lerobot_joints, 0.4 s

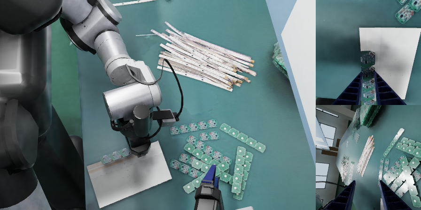R joints -18 -37 -11 -74 -104 81 -106, 411 -216 174, 41 85 -34, 17 -43 -89, 45. L joints -45 3 -55 -92 33 103 0, 222 -81 54, 0 -4 -100, 24 -97 4, 23. Camera 238 -471 1138, 5 43 -90, 99 -12 0
{"right_j1.pos": -17.8, "right_j2.pos": -37.0, "right_j3.pos": -10.8, "right_j4.pos": -73.7, "right_j5.pos": -103.5, "right_j6.pos": 81.1, "right_j7.pos": -105.9, "right_grip.pos": 44, "left_j1.pos": -45.0, "left_j2.pos": 2.6, "left_j3.pos": -55.5, "left_j4.pos": -92.3, "left_j5.pos": 33.1, "left_j6.pos": 103.2, "left_j7.pos": -0.2, "left_grip.pos": 22}

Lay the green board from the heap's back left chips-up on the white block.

{"right_j1.pos": -17.8, "right_j2.pos": -37.1, "right_j3.pos": -10.8, "right_j4.pos": -73.7, "right_j5.pos": -103.5, "right_j6.pos": 81.0, "right_j7.pos": -105.9, "right_grip.pos": 45, "left_j1.pos": -47.5, "left_j2.pos": 1.2, "left_j3.pos": -57.7, "left_j4.pos": -88.9, "left_j5.pos": 34.7, "left_j6.pos": 103.3, "left_j7.pos": -2.3, "left_grip.pos": 0}
